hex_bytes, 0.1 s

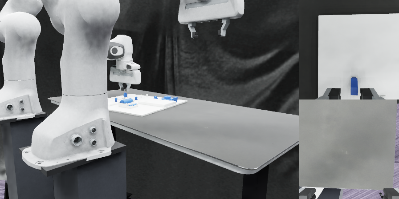R 172 -64 750, 0 100 0, 70 0 -71, 78. L -137 182 1344, -1 100 3, 81 3 -59, 22. Camera 235, 0 18 98, 100 0 0

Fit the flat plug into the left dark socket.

8008008008008008000088008008007FD7FF807B1D
